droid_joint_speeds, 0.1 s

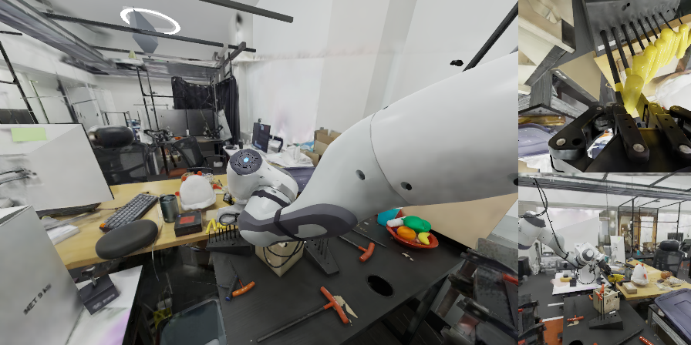R joints 58 83 -53 -75 28 158 70, 791 219 209, 57 -34 -75, 66 73 17, 20. Camera 324 529 564, 71 -61 -35, -65 -76 1

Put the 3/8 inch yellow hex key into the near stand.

[0.04, -0.08, -0.01, -0.07, 0.00, -0.02, -0.04, 0.99]
